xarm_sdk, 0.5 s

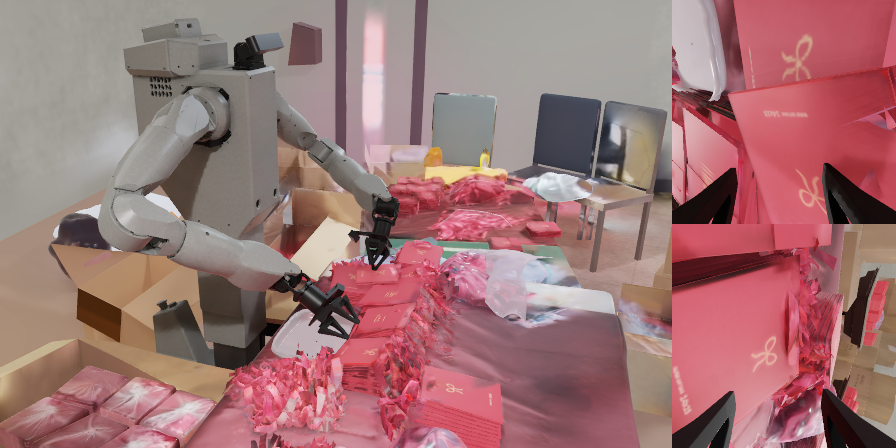R 518 -335 137, 86 -7 -50, 50 -5 86, 54. L 443 129 108, -2 -68 -73, 3 73 -68, 53. Camera 952 -1661 925, -31 89 -34, 94 34 0
right.set_servo_cartesian([518.2, -335.0, 137.0, 120.2, -0.7, 85.2])
right.set_gripper_position(506)
left.set_servo_cartesian([443.0, 129.4, 108.1, -137.1, 0.1, 177.8])
left.set_gripper_position(496)

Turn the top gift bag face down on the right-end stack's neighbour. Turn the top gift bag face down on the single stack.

right.set_servo_cartesian([518.0, -335.0, 136.7, 120.3, -0.8, 85.1])
right.set_gripper_position(511)
left.set_servo_cartesian([406.1, 141.1, 104.1, -137.8, 0.1, 188.8])
left.set_gripper_position(505)
